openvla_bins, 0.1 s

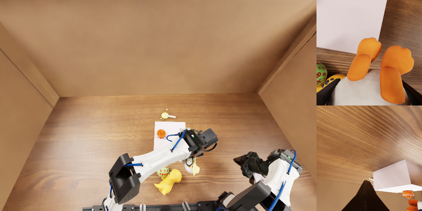R 383 272 724, -34 13 93, -81 46 -36, 0. L 144 223 720, 8 34 94, 98 -20 -1, 67. Camera 873, 0 -63 -78

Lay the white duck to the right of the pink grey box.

128 128 128 128 128 128 0 135 129 131 128 129 131 167
